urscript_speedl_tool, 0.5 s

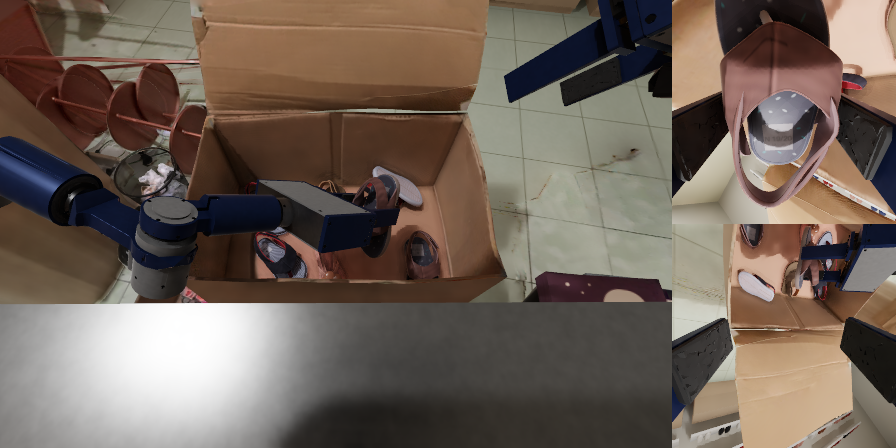R 212 222 267, -45 84 30, -88 -35 -32, 86. L 59 450 256, 72 59 36, -66 43 62, 69. Base. Head 0 63. Camera 628, 0 89 45, 100 0 0

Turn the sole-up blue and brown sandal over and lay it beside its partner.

speedl(in_tool([0.000, 0.000, 0.000, 0.00, 0.00, 0.00]), a=5) # right
rq_move(1) # right
speedl(in_tool([0.043, 0.020, 0.034, -0.28, 0.29, -0.22]), a=5) # left
rq_move(167) # left
set_base([0.000, 0.000, 0.000])
set_head([0.00, 0.00])
